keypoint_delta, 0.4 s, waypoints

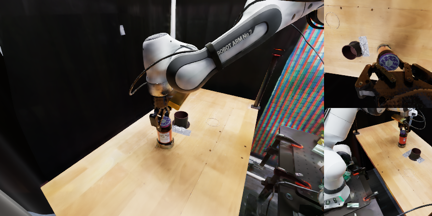R 2 360 459, 6 99 10, -50 12 -86, 67. Camera 486, -1 52 86, 100 1 0

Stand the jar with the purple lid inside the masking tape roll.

R515510513465513441506492508
